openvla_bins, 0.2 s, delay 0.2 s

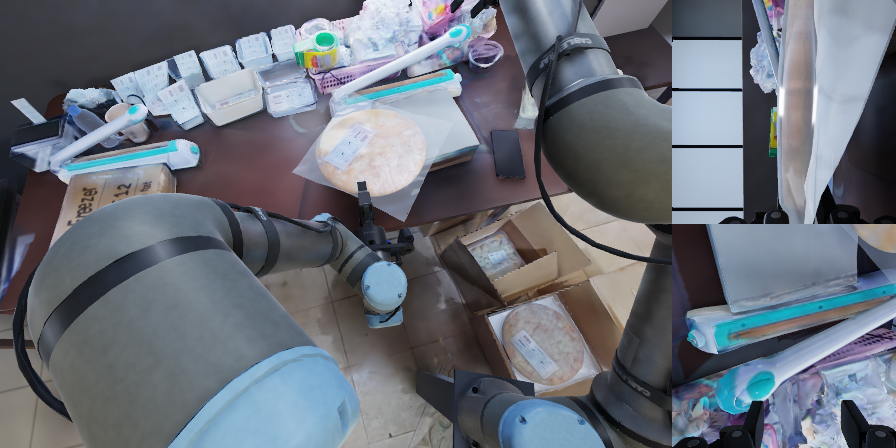R 301 -503 698, -31 11 94, -95 1 -32, 55. L 64 -87 734, -9 -91 41, 11 40 91, 19. Camera 759, -9 -39 -92

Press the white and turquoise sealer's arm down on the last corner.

128 128 127 128 128 128 254 87 141 122 127 120 112 0
